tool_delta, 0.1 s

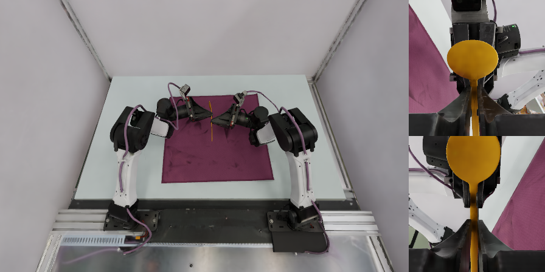R 27 732 516, -96 -9 27, 1 94 34, 7. L 6 722 546, 97 -8 23, 0 -94 -34, 6. Camera 855, -2 86 51, 100 2 0

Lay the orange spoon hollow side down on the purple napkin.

R500500500500500500529 L500500500500500500496
